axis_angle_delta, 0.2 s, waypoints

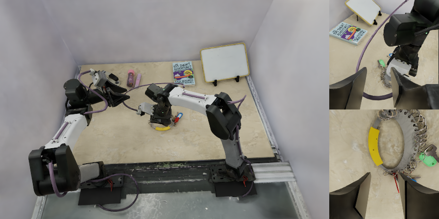R 272 -2 68, 1 20 -98, 100 -5 0, 45. L 314 171 266, 37 -93 -4, -92 -38 10, 39. Camera -149 13 879, 52 -2 -86, -4 -100 -1

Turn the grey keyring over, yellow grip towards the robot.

right position: -0.5 -1.1 -0.3; rotation: -0.63 -0.01 0.78 16.0; gripper: 4.5
left position: 0.0 0.0 0.0; rotation: 0.09 -0.99 -0.07 0.1; gripper: 4.0
